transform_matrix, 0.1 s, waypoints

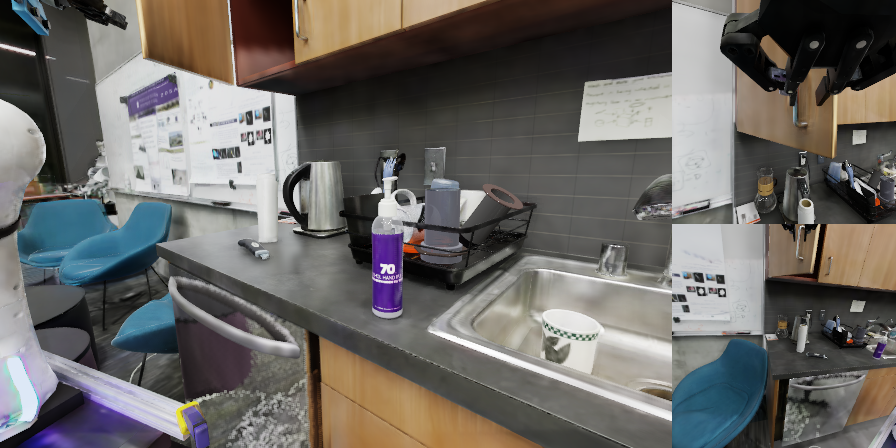R 465 278 602, 67 -63 -39, -68 -73 2, 32. Camera -172 -570 240, 90 38 -19, 38 -92 -3
matrix: 0.296 -0.681 0.670 0.465 -0.253 -0.732 -0.632 0.278 0.921 0.018 -0.389 0.602; gripper: 0.032

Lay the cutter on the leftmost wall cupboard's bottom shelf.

matrix: 0.387 -0.584 0.713 0.443 -0.205 -0.809 -0.551 0.264 0.899 0.067 -0.433 0.568; gripper: 0.042
